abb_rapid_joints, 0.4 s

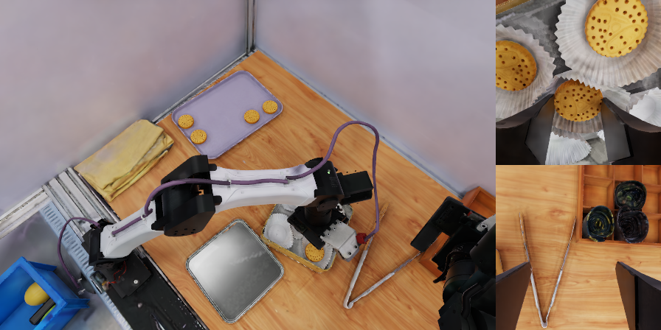R joints 20 100 99 -37 21 1, 468 -196 273, 82 -7 -57, 5 -98 19, 86. L joints -35 139 120 -64 15 59, 391 21 31, -5 -28 -96, -100 7 3, 47. Camera 156 2 764, 31 30 -90, 71 -71 0
T_ROB_R: MoveAbsJ [20.0,99.7,99.5,-36.7,20.6,1.2], vmax, fine, tool0;
T_ROB_R: g_MoveTo 86.2;
T_ROB_L: MoveAbsJ [-34.7,138.7,120.1,-63.9,14.9,58.8], vmax, fine, tool0;
T_ROB_L: g_MoveTo 47.3;

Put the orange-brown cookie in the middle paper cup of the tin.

T_ROB_L: MoveAbsJ [-34.6,137.7,119.1,-63.2,14.9,58.8], vmax, fine, tool0;
T_ROB_L: g_MoveTo 36.4;
